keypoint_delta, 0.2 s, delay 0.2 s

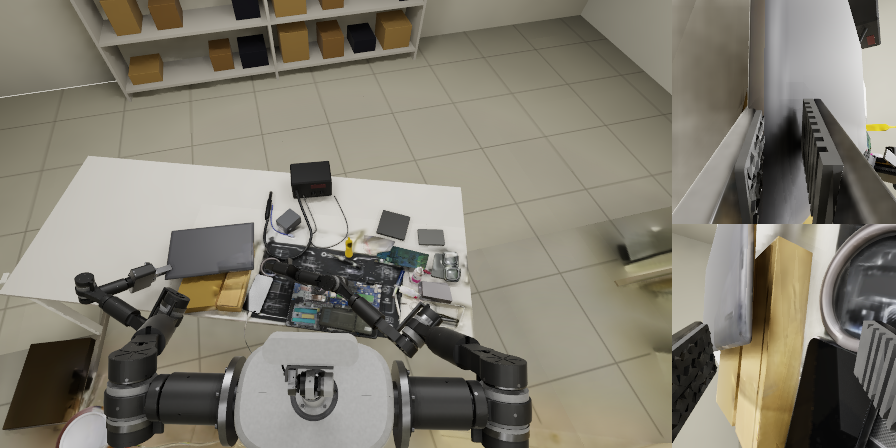R -257 1340 651, -80 44 41, 50 86 6, 60. L -687 1340 652, 67 44 60, 51 -86 7, 15. Camera 1428, 0 84 54, 100 0 0

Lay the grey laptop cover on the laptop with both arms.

R492505498497496499501504499 L521483491489524494502497497
